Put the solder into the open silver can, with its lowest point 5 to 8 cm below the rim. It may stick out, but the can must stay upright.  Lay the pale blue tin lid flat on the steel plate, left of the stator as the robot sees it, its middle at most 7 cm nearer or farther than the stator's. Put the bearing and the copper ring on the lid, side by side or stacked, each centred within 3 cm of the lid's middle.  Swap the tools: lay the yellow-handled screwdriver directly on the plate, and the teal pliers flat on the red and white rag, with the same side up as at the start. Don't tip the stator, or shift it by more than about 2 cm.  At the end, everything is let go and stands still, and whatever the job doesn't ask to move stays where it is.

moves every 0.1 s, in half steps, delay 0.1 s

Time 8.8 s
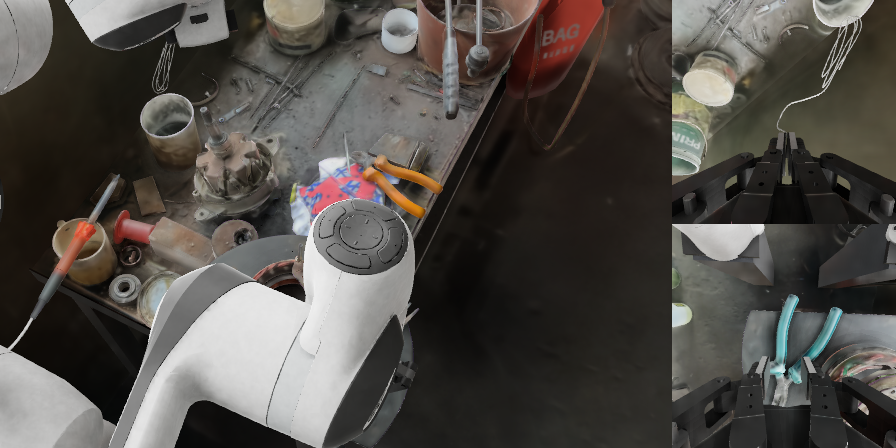C561 R505705315500600500409500542029e466647202 L447700455483577561404501473002e415610319

L501512502
L498496501
L494490501
L494490501
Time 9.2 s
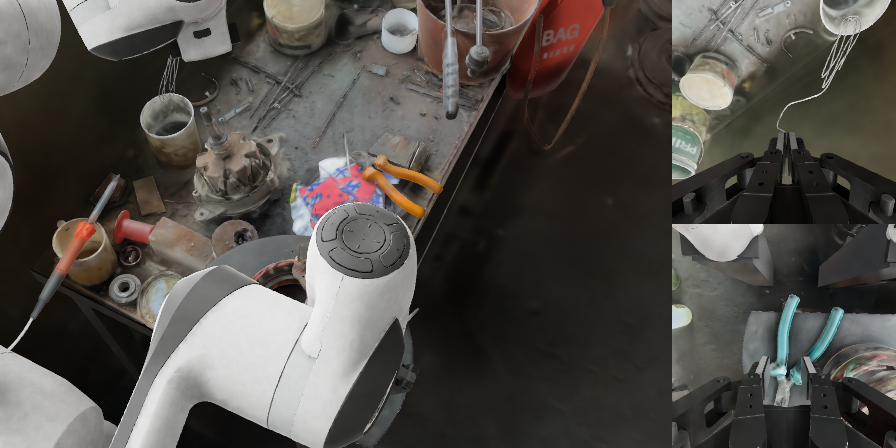C561 R505706315500600500410500543029e466647202 L447705456484577562404503472002e416610322

L494492501
L494492501
L495492498
L497494497
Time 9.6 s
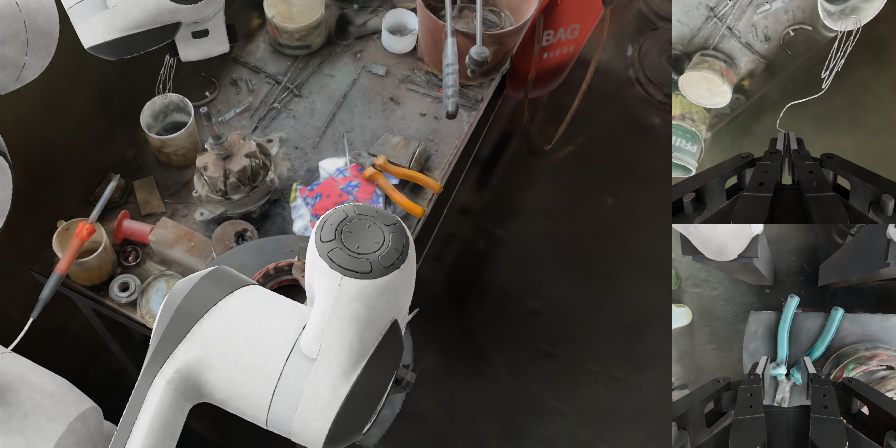C561 R505706315500600500410500543029e465647202 L446704456484576563404502472002e416610322

L501498497
L503500497
L503504497
L500504496
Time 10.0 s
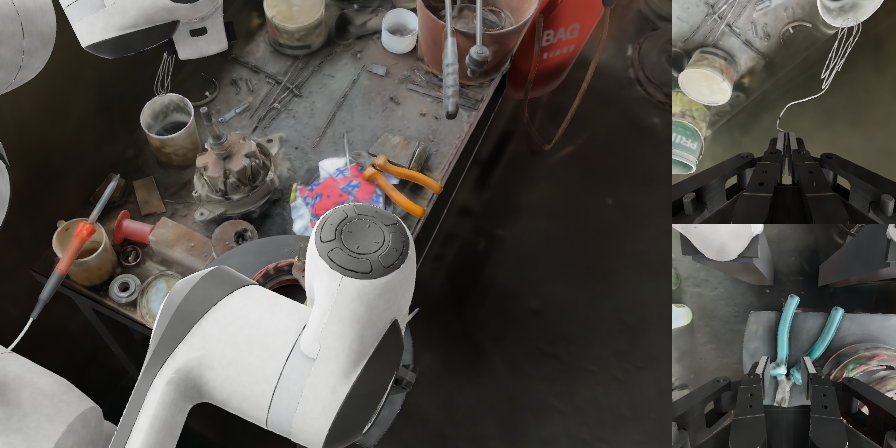C561 R505706315500600500410500543029e465647202 L446703456484575564404503473002e415610322

L498504496
L498504496
L498502496
hold
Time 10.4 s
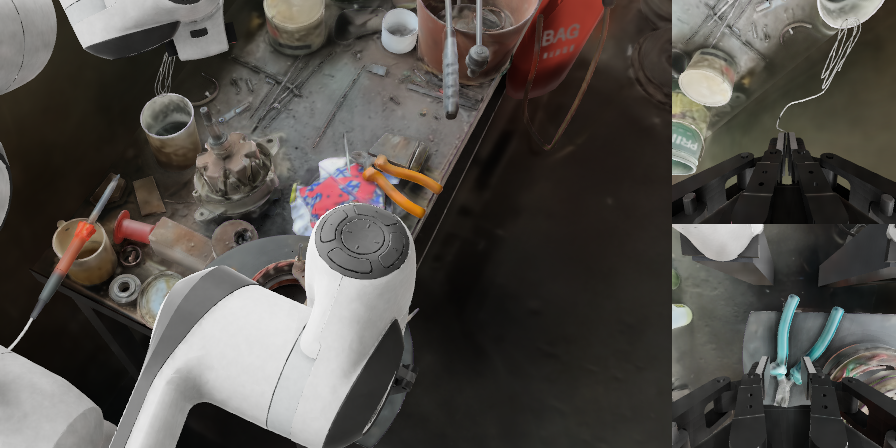C561 R505706315500600500410500543029e465647202 L446704456484576564404502473002e415610322

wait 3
L497522493498492495498
L492546486495488489498
R502520499 L489570481495488489498
R504542500498502501500 L488586479497492493498
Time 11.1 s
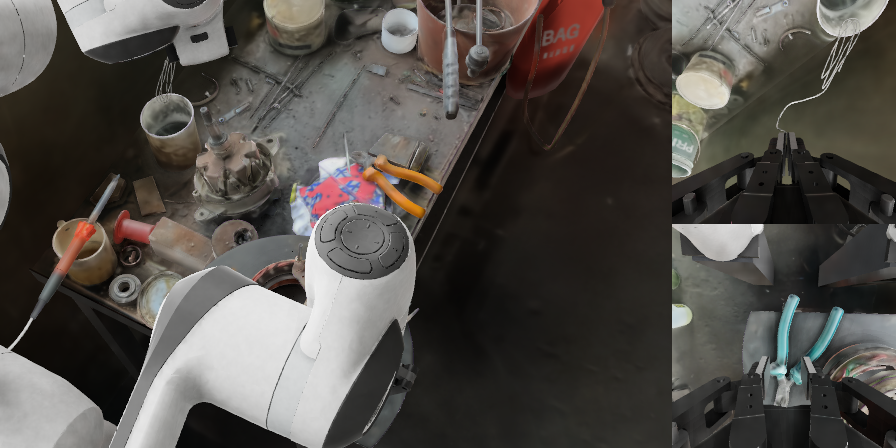C561 R505706315500600500410500543029e465647202 L445707454484577562405504469002e415610322

R504558500 L490596483498496495498
R508568503e493502503 L492602486
R509564505e495504502 L492590493
R510560507 L493574499
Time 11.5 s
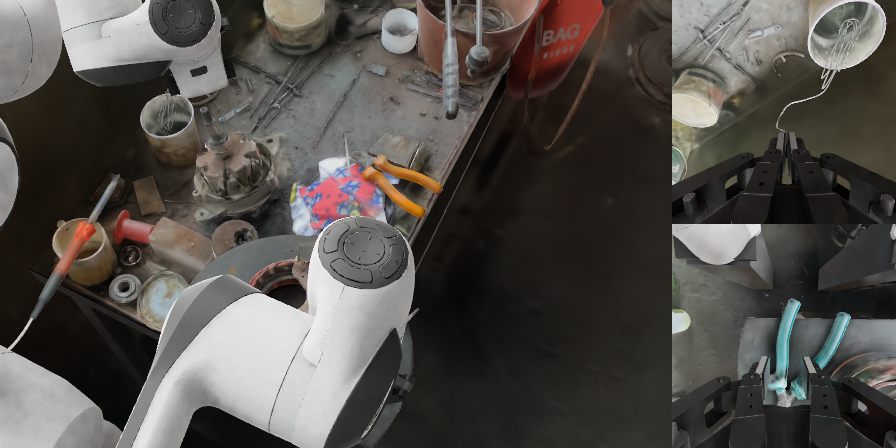C561 R504713314499600498410500544029e465647202 L443719449483578561406505467002e416611324

R510544507 L495556504
R508534507 L496546506
R508520507 L498530510
R507512510 L499522512
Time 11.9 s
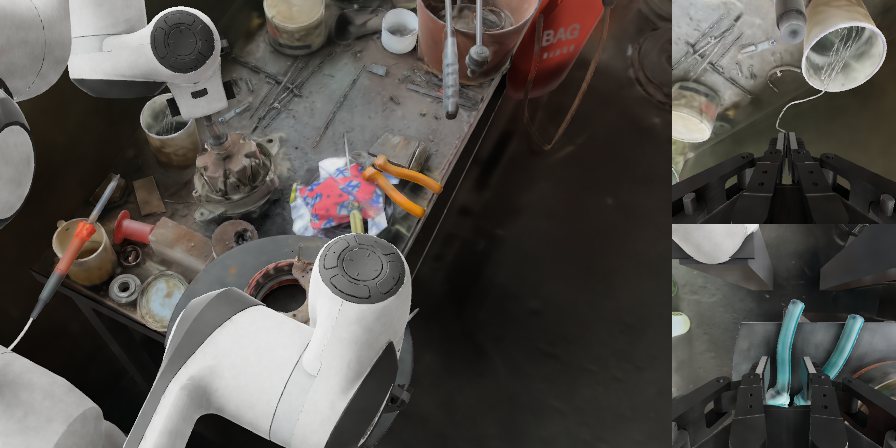C561 R505720314499600498411500545029e465648202 L442726448483578561406506467002e418612328

R507506510 L500514513
R507504510e495502502 L500510513
R507504510 L500510513
R509504509 L500510513
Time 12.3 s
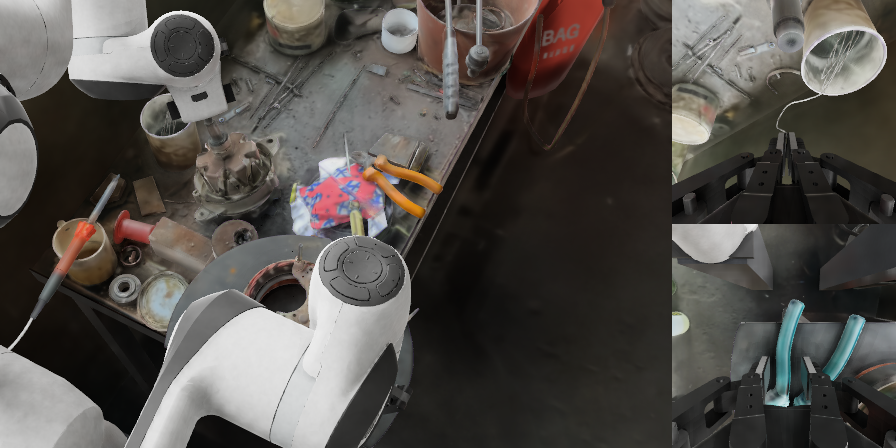C561 R505721314499600498411500545029e465648202 L442727447483578561406506467002e418612329

R510504507504498498471 L501510513499500498528
R509504505502500499471 L503506512500500500528
R505502502502500499475 L506502513500500500526
R503500503500500500484 L507500510500502500517
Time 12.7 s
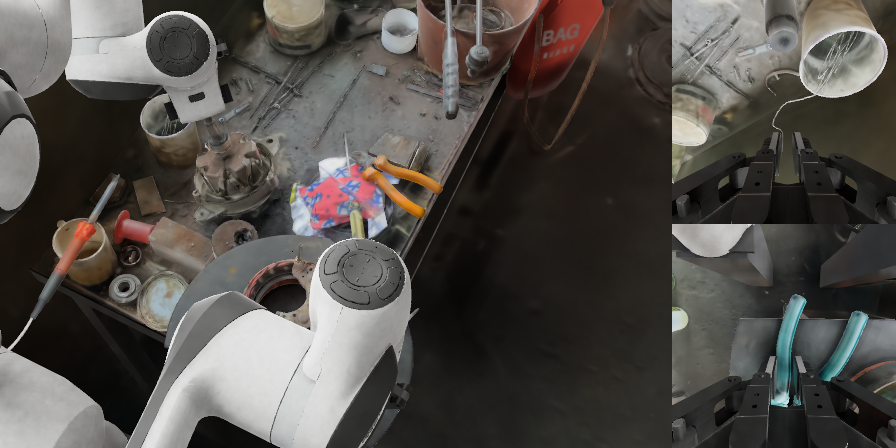C561 R505721315500600500410500544014e465648202 L442729448484578560406506467017e418613330

R503500501500502500489 L505498506500500500509
R503500501500502500489
R503500501500502500489
hold
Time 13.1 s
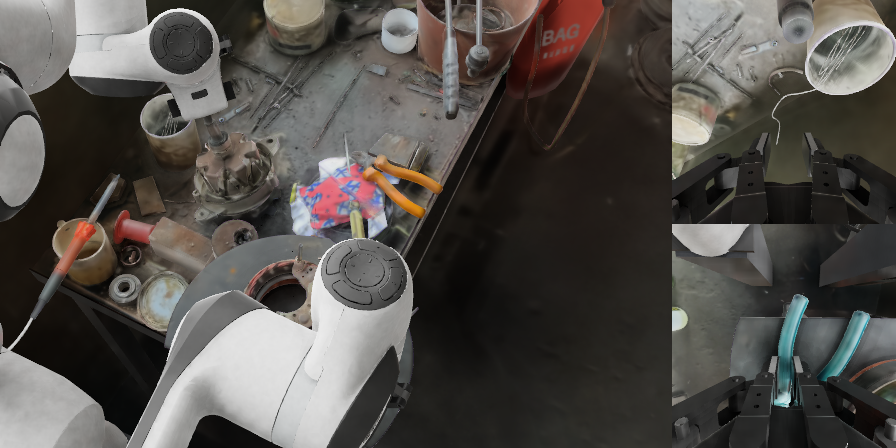C561 R505721315500600500410500544011e464648203 L443729449484578560406507467030e418613331

hold
hold
hold
hold
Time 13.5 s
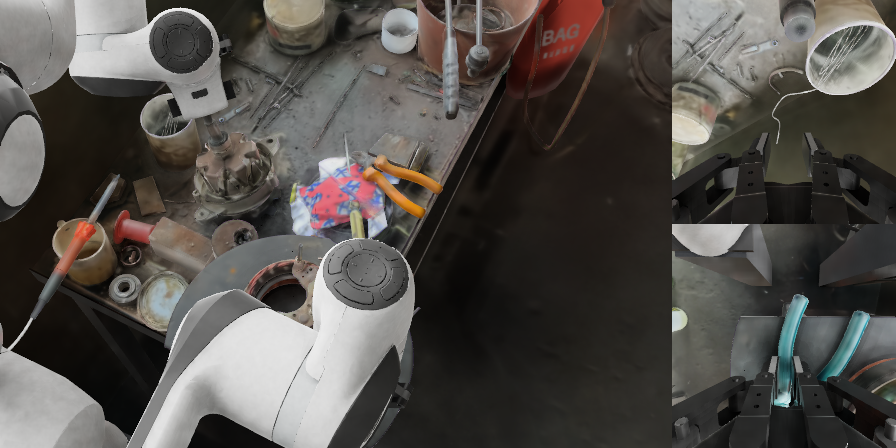C561 R506721315499600500410499545011e464648203 L443729449484578560406507467030e418613331

hold
hold
hold
R512486488 L505470478
R522472477 L510442458
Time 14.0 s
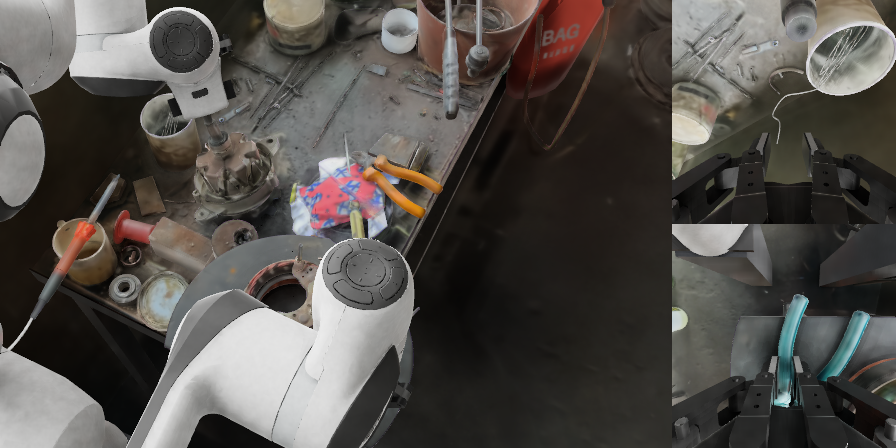C561 R506721315500600500410500545011e464648203 L443729449485578560406507467030e418613330

R554444460 L530404425492504502500
R580416448 L545374396487506500500
R604396457502494499490 L570372369475510498500
R615388472503488501490e474476549 L588384355467514495500
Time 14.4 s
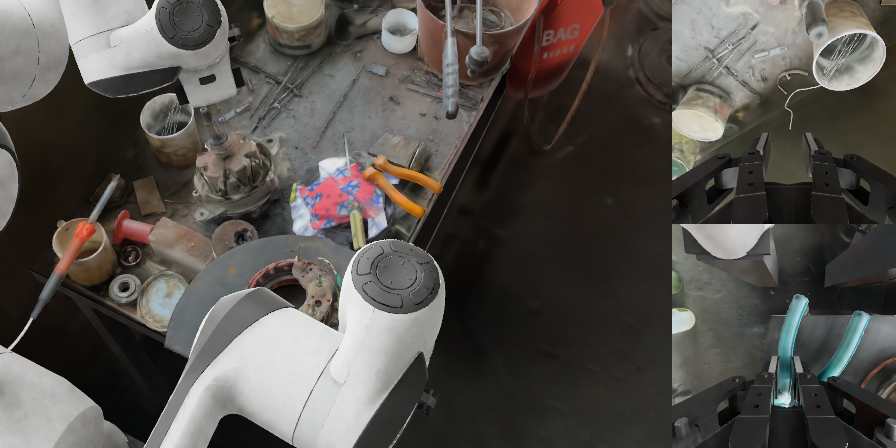C561 R514715311501600499410501544011e462649204 L449717444486582556406506467030e416610321

R623404501501466502490e502422576 L609432349462518493500
R630424524497448503490 L622476354459520492500
R633452545495432502490 L628516367456520491500
R635472564494422505490 L631540378456520491500
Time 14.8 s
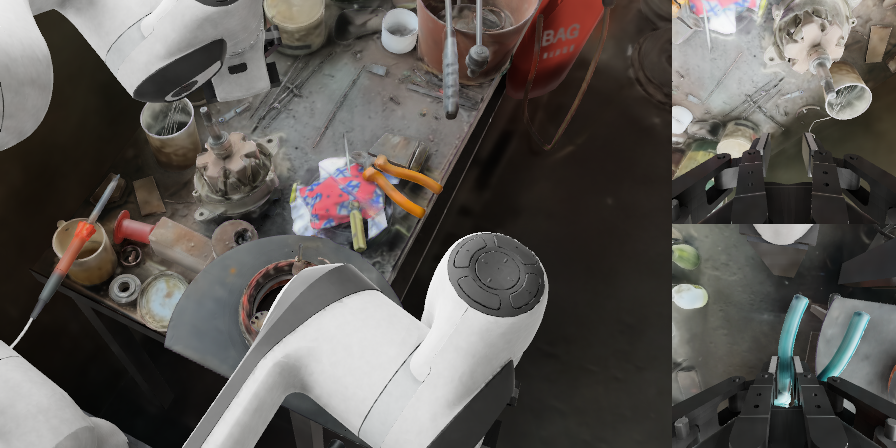C561 R533704310503600503404503528011e460644212 L467706424494591541403505474030e410608307

R634486573493416508490 L633550391459518492500
R636490576491414509490 L634554404460516494500
R640490577491414509490 L631574416463514495500
R644490579492416506490 L627594427467514495500
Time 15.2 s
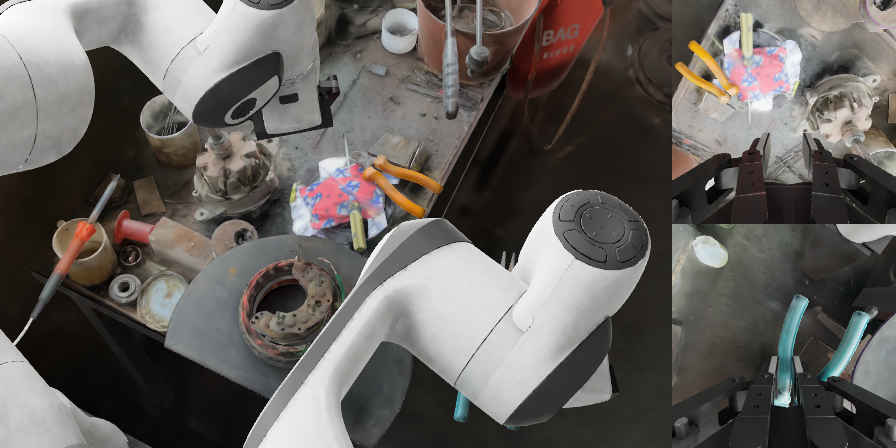C561 R552702319503600503401503485011e474625225 L487713405503598520402507483030e414608309

R648490578494416505490 L607624445473510499500
R649490577495416504490 L591648458480508500500
R638490571495422502490 L569652482489504501500
R629490566495428502490 L550648495
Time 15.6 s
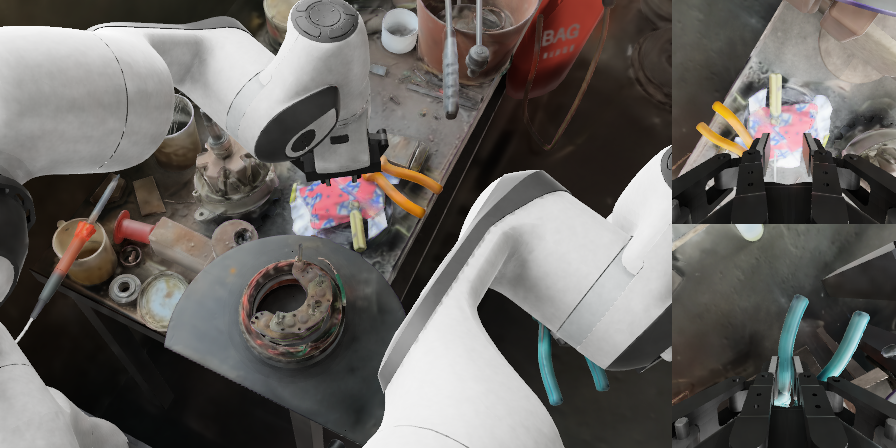C561 R571702328501600502417502445011e493612238 L503730393506600506401506488030e425611317

R589490550496452502490 L534600507
R555490534496472500490 L521554512
R529488520497488499490 L517516514
R515484509497494497490 L515494513
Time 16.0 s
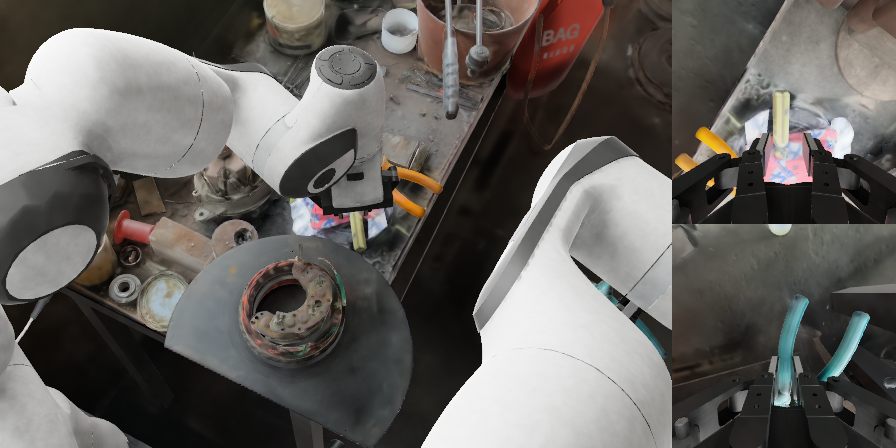C561 R583703335499600501432500427011e505609248 L506746392504600503401505488030e435615325

R511482504 L512490512
R512482501 L509492509
R509486500 L506496504
R505490498
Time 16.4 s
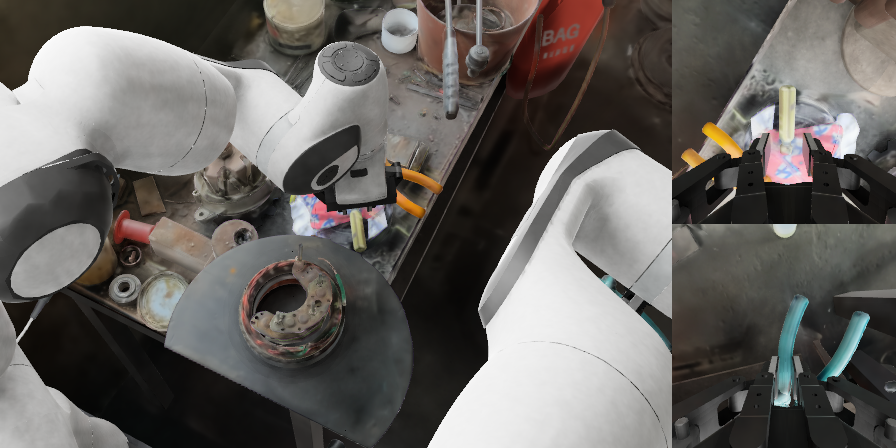C561 R585702336500600501434501425011e507608248 L507745393505600504401506488030e436615325

R500496496
hold
hold
hold
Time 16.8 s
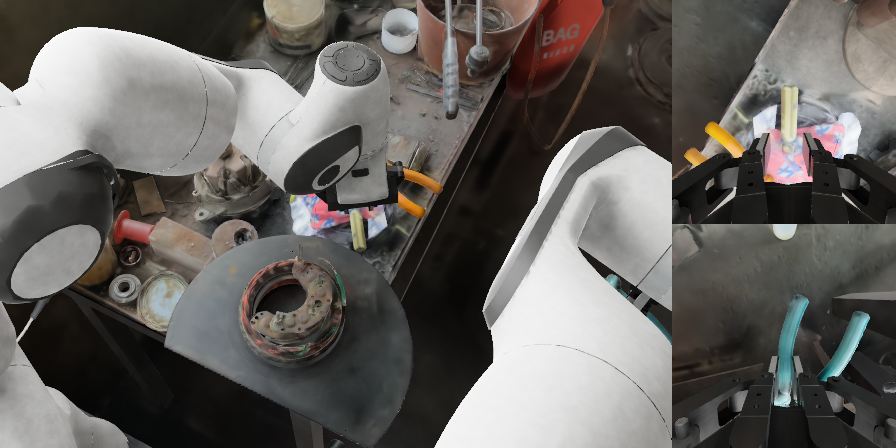C561 R585700335500600500434500425011e507608248 L508745393505600505401506489030e436615325

hold
hold
hold
hold
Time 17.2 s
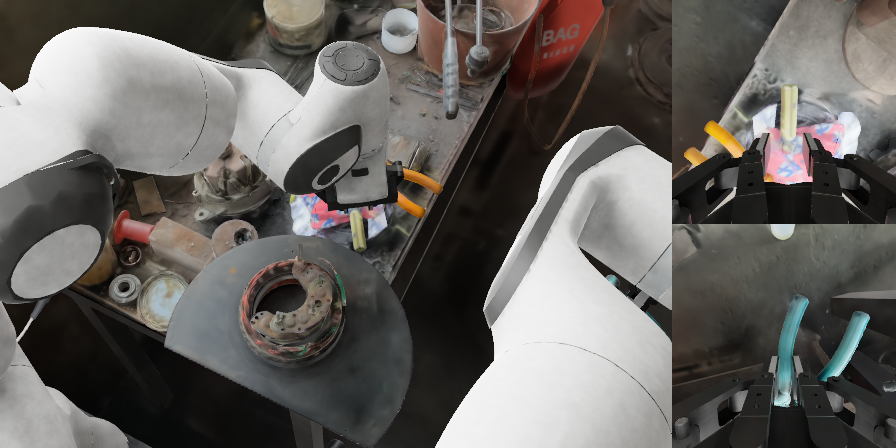C561 R585701336500600500434500425011e508608248 L508745393505600505401506488030e436615325

L500524500496500502500
L501544502495500504500
L501558502494500505500
L502564505494502507500
L506556508494502507500
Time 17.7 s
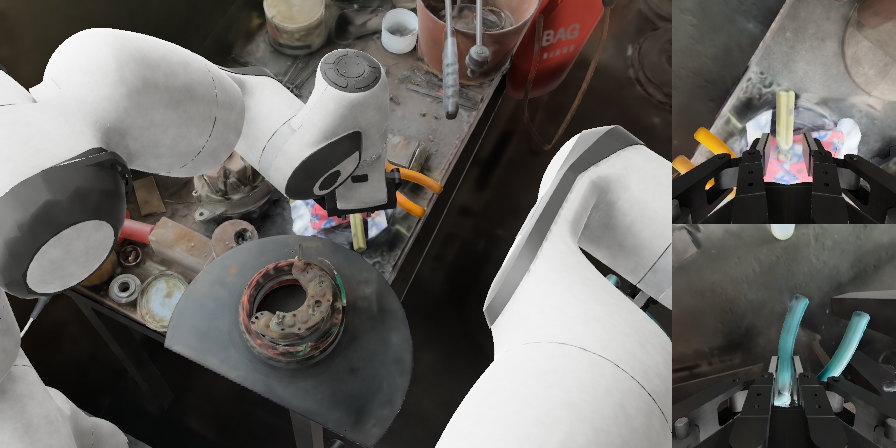C561 R585701336500600500434500425011e508608248 L507750392504600503401504488030e438616327

L509548509495502504500
L511536510495502504500
L510528508
L510518508
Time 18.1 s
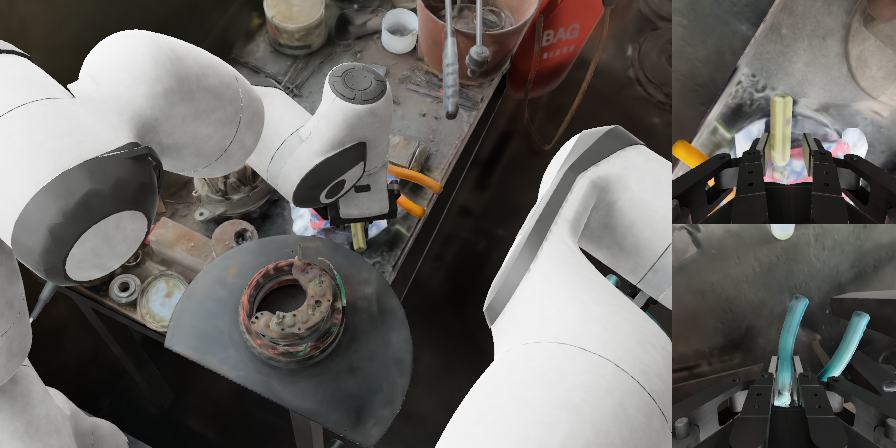C561 R585701336500600500434500425011e508608248 L507758392501600500401501487030e442619331

L510508507
L510502507
L509500505
L509500505497502499470
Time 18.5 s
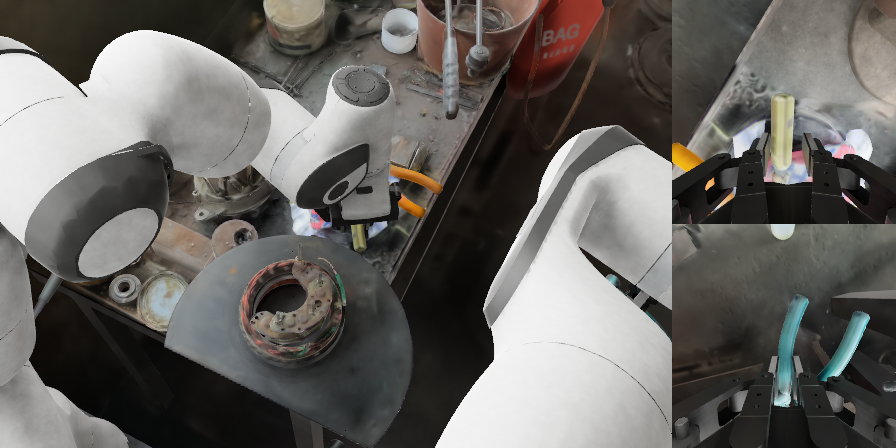C561 R585701336500600500434500425011e508608248 L507759393500600500401500487030e444620332

L509500505497502499470
L506500504498502501473
L503502503498502501481
L500502500498502501483
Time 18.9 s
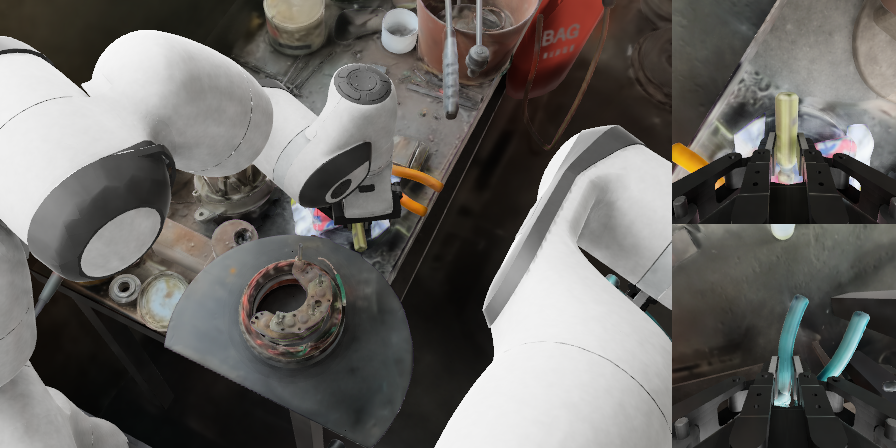C561 R585701336500600500434500425011e507608248 L508759393501600500401501487017e444621332

L497502499498502501483
L495502498498502501483
L495502498
L495502498
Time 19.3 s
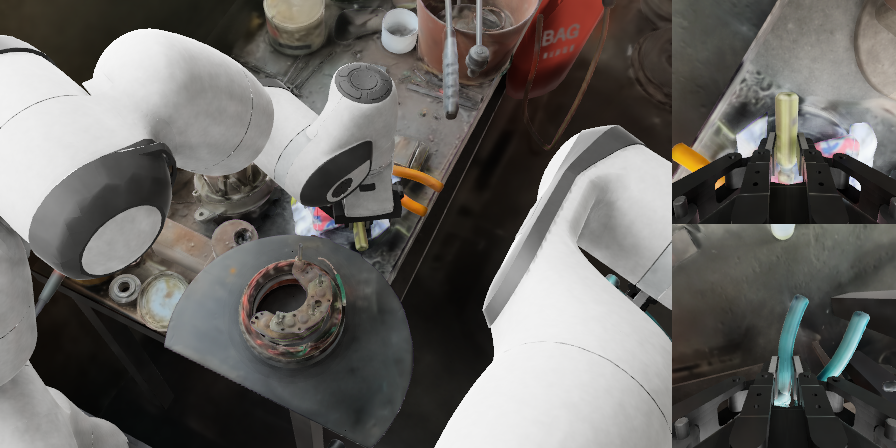C561 R585701336500600500434500425011e507608248 L508759394501600500401501488017e444621332

L495502498
L497502497
L497502497
L497502497
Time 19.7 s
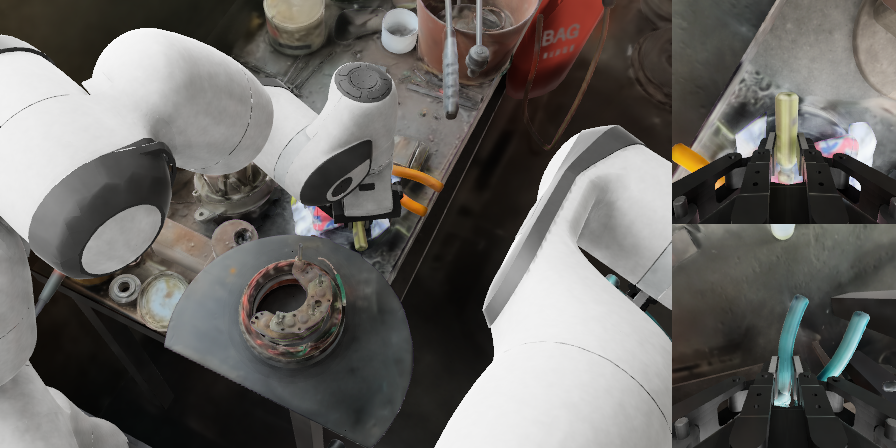C561 R585701336500600500434500425011e507608248 L508759394501600499401501489017e444621332

hold
hold
hold
hold
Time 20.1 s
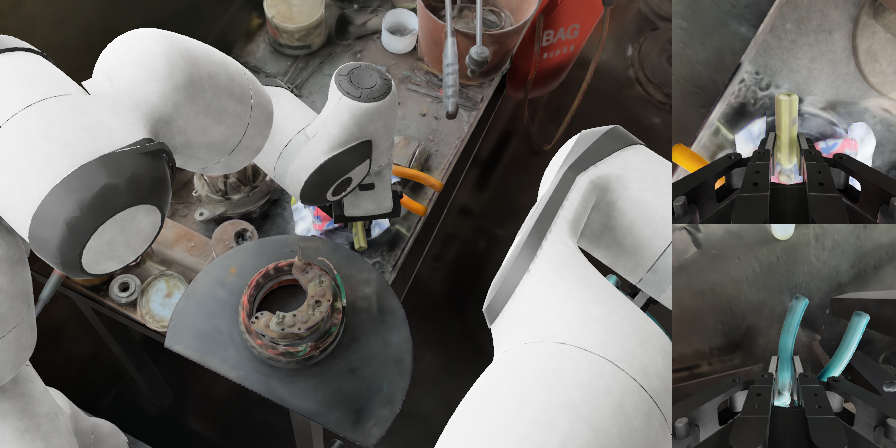C561 R585701336500600500434500425011e507608248 L508759394501600499401501489017e444621332

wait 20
L500462500
L502424499
L511372499502504499490
L525322506505510496490
L544288511510516493490
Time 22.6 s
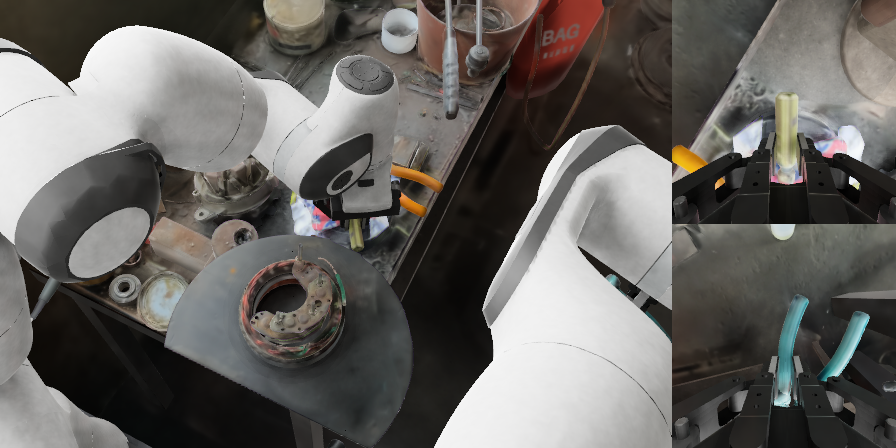C561 R585701336500600500434500425011e507608248 L507754392499600497401498489017e441619330

L557272509512522492490
L561284479514528492490
L563304451514530492490
L560340409515530493490
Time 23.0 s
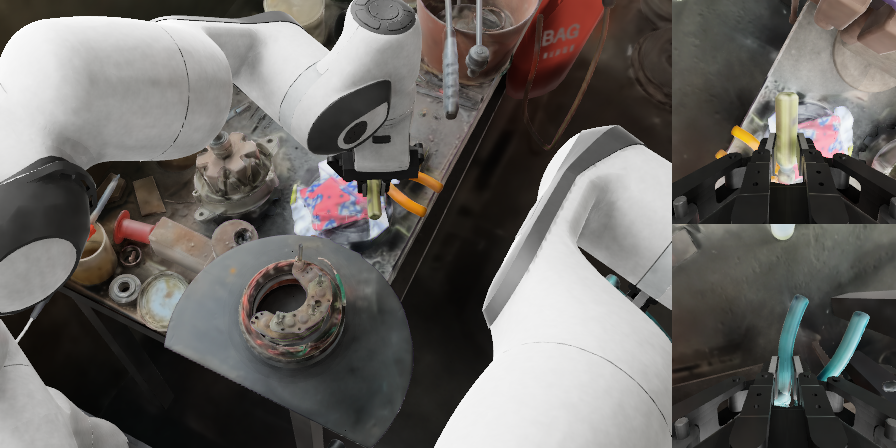C561 R585701336500600500434500425011e507608248 L514727390502600498400502499017e432613321

L555368380515530495490
L543394357514528496490
L526412345514522496490
L498430341514516496490
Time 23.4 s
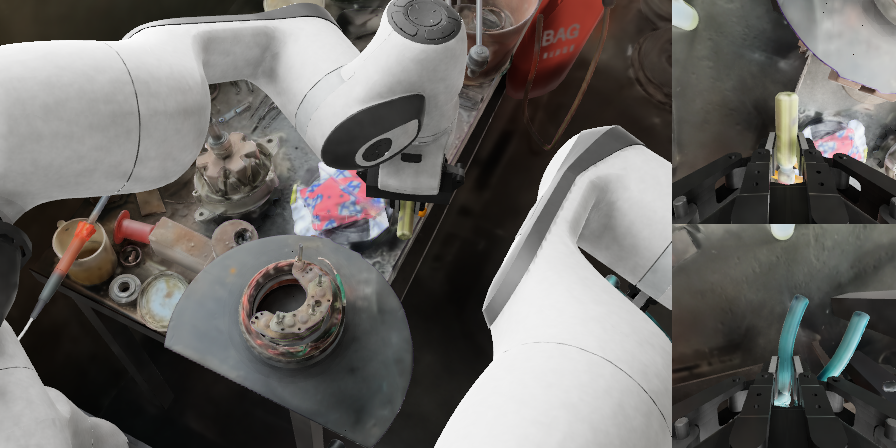C561 R585701335500600500434500425011e507608248 L524711371504600500401504515017e424610311

L476442337513510494490
L451456340513506494490
L434468341510502493490
L426484347509498491490
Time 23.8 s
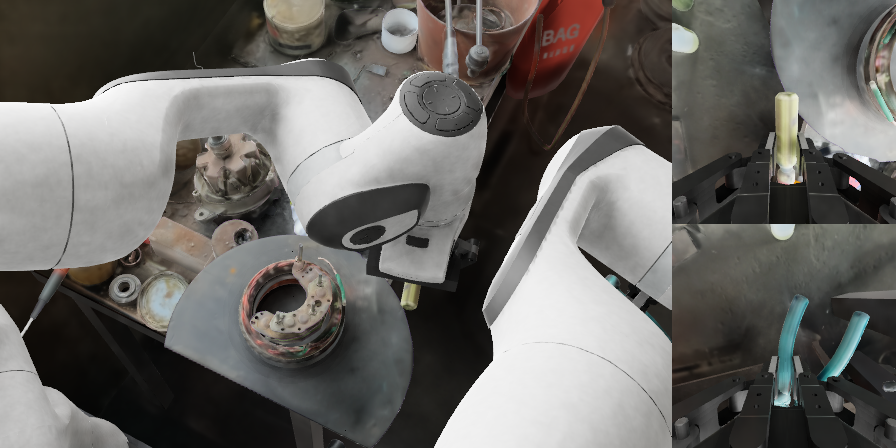C561 R585701335500600500434500425011e507608248 L522708345503600502403503523017e415608302

L423494355509496491490
L433516383509494491490
L446532410508494490490
L472520453508494488490
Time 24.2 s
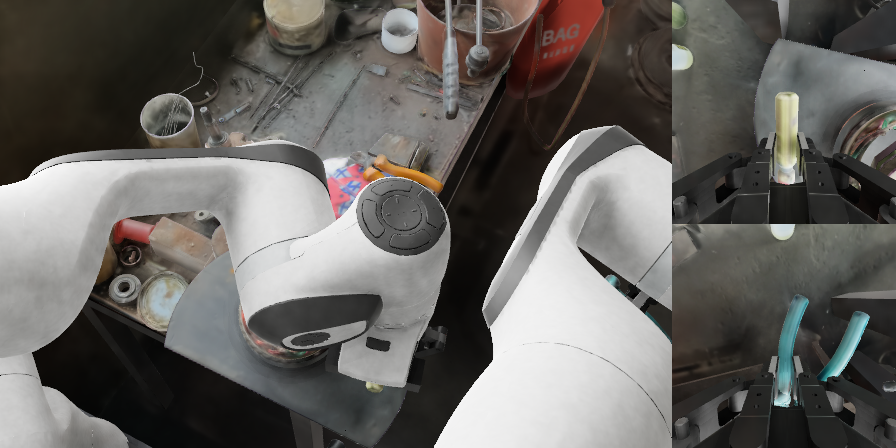C561 R585701335500600500434500425011e507608248 L512712322501600503403501524017e402609293

L491504484508496488490
L507484501507496486490
L516474506507496486490
L518470505505496487490
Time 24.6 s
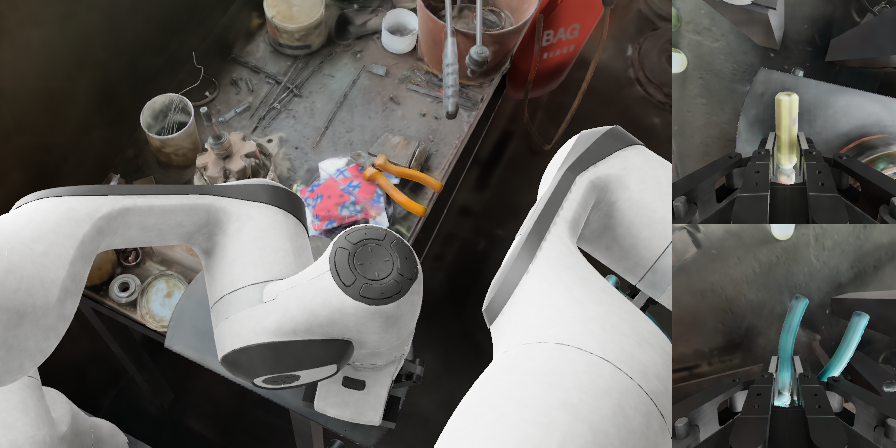C561 R585701335500600500434500425011e507608248 L507717318501600503403500523017e398610291

L518470505505496487490
L513474505506496489490
L508480503504498494490
L501490502
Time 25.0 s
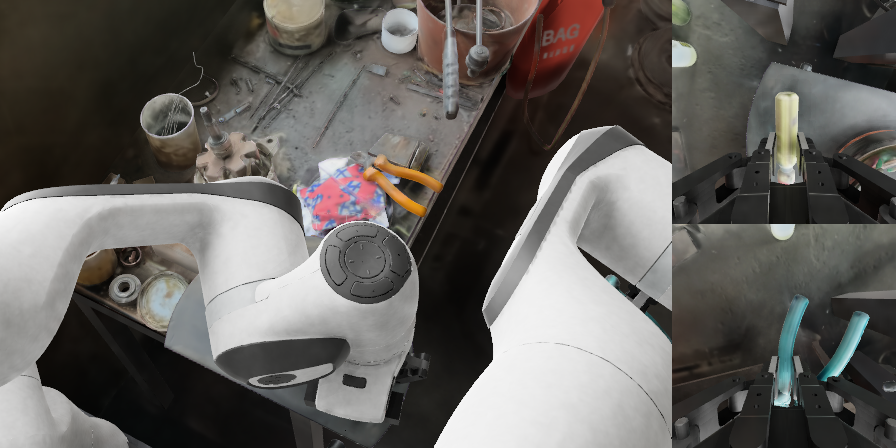C561 R585701335500600500434500425011e507608248 L509714318506600505403505522017e397610290

hold
L497506499
L497506499
L500504500
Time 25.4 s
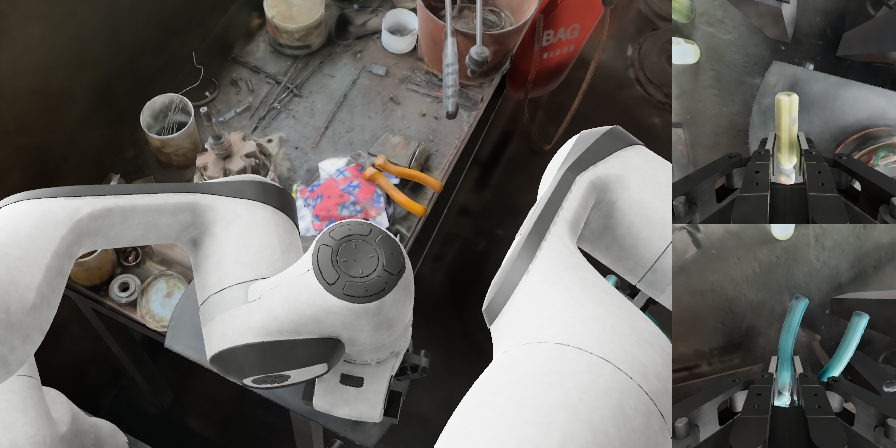C561 R585701335500600500434500425011e507608248 L509713318507600506402506521017e395611290

hold
hold
hold
hold
hold
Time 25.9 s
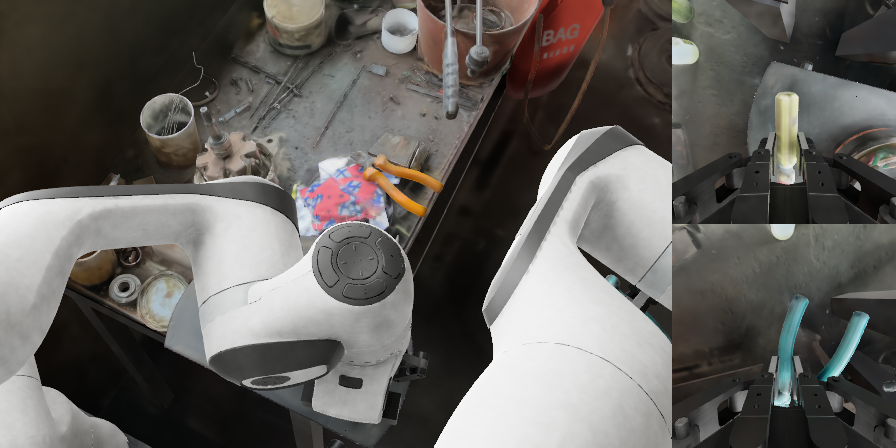C561 R585701335500600500434500425011e507608248 L509713318507600506403505522017e395611290

hold
L504516500499500503490
L504532500498500505490
L504538500499500507490
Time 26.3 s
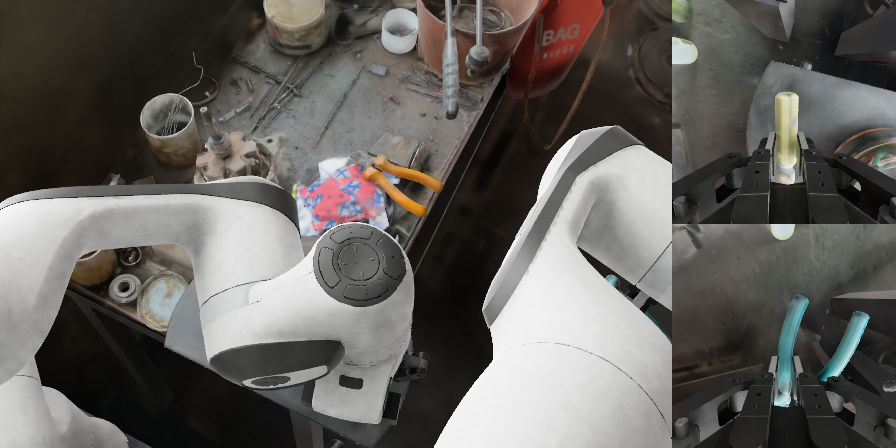C561 R585701335500600500434500425011e507608248 L509714318506600506402504522017e396611290

L506540499499500507490
L506532499
L507524501500500504490
L508512503
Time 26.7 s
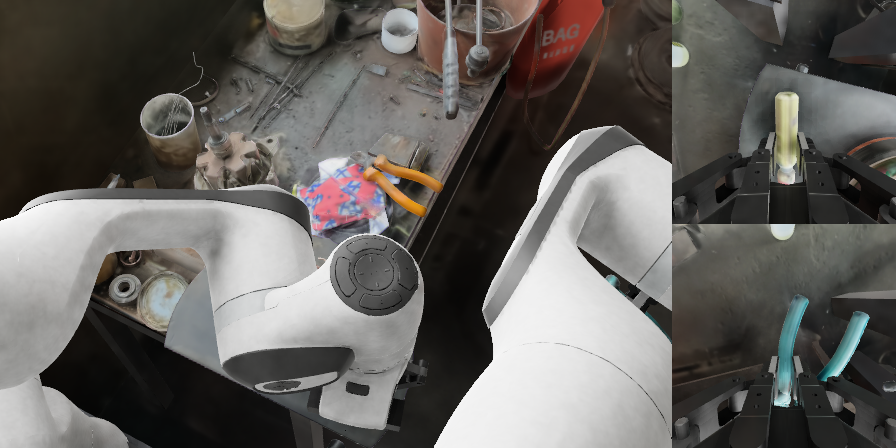C561 R585701335500600500434500425011e507608248 L509719318502600505402501522017e400610292

L508504503
L508500503
L508500503
L508498503499500498514
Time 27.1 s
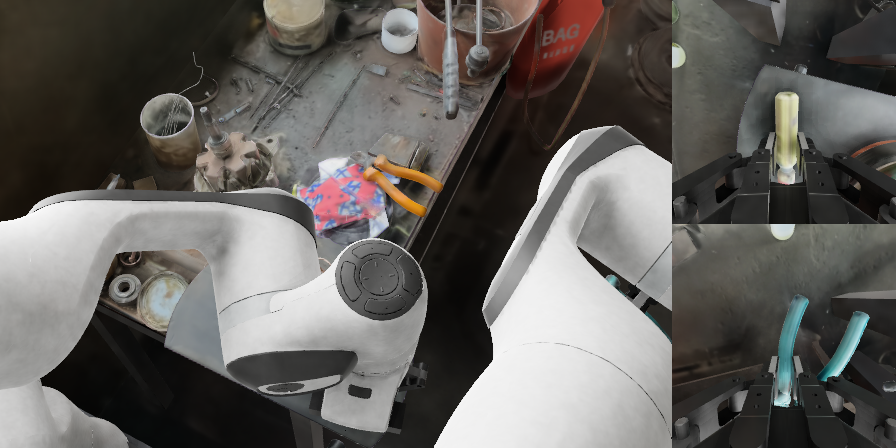C561 R585701335500600500434500425011e507608248 L508720318501600505402500522017e401609292

L508498503499500498511
L506498504499500498511
L503498503500500500505
hold
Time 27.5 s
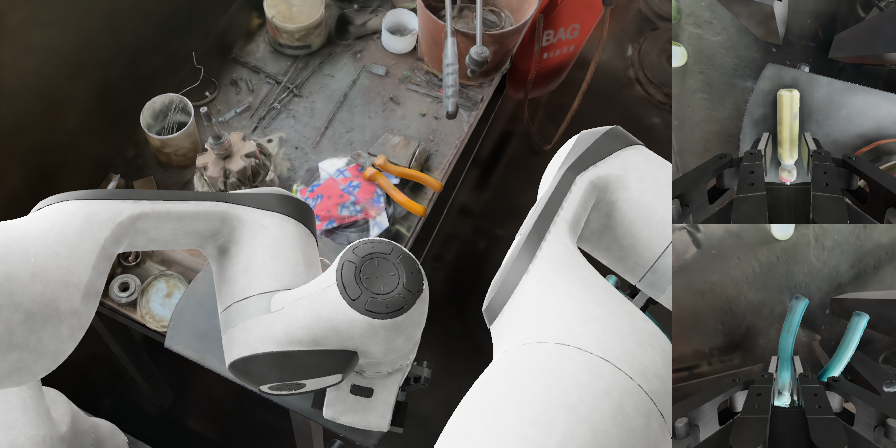C561 R585701335500600500434500425011e507608248 L509720318502600506402500522028e402609292

hold
hold
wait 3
L497464499498498501500
L497428499498496501500
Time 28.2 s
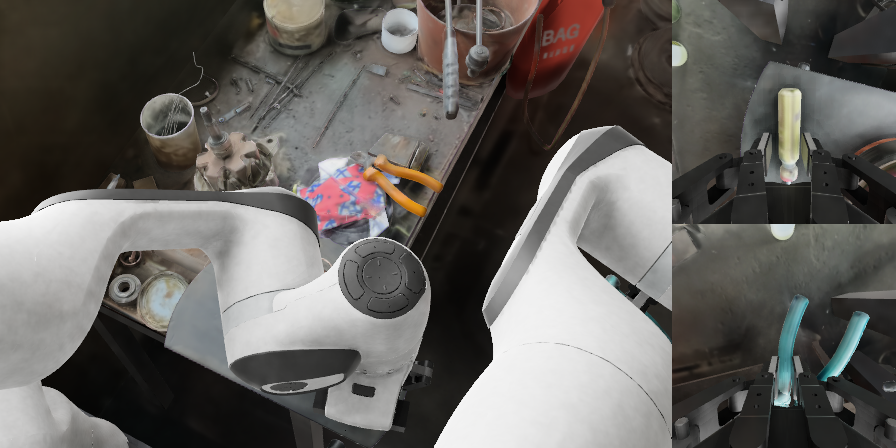C561 R585701335500600500434500425011e507608248 L510720318502600506402500522028e402609292

L498384519496474502509
L497348537494450501509
L492350559492428502507
L489366571490414502500
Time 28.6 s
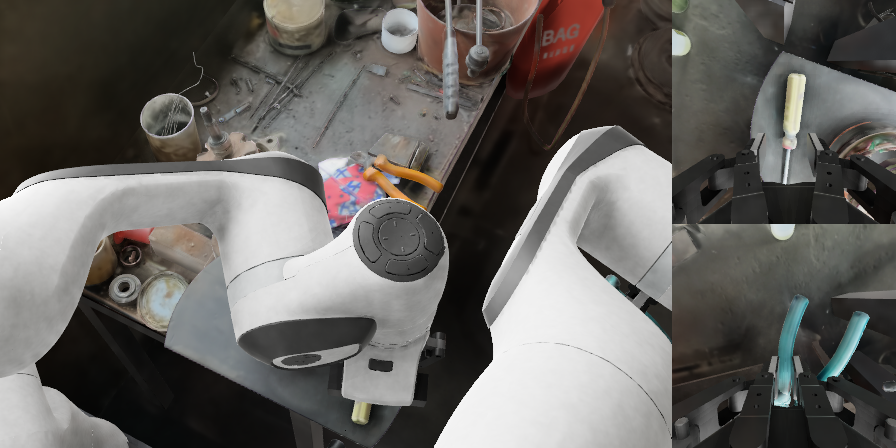C561 R585701335500600500434500425011e507608248 L511706322500600505400500508037e400610291

L472400574488408503509
L460428571489404505509
L438454566490404507507
L418468562491404509500
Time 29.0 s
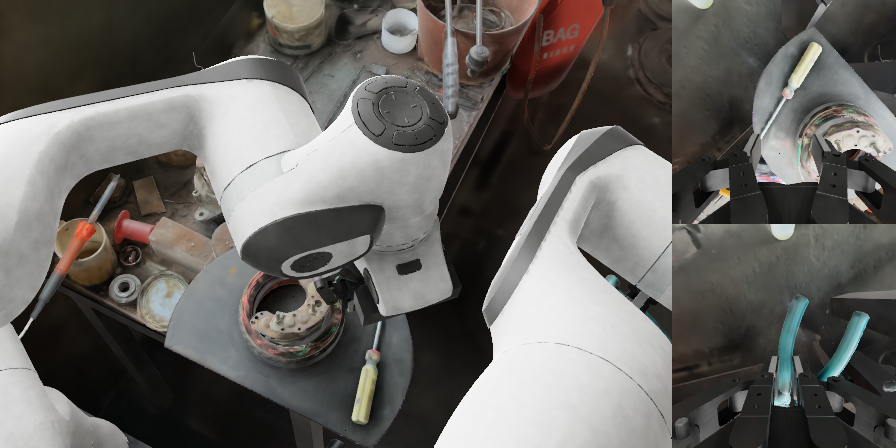C561 R585701335500600500434500425011e507608248 L509691335498600502407499463046e400610289

R478510530500496500490 L401478558491402509510
R459520558502494499490 L391482554491402509510
R430534598501490497490 L382486550493402508508
R408546626500490500490 L377494543495402509500
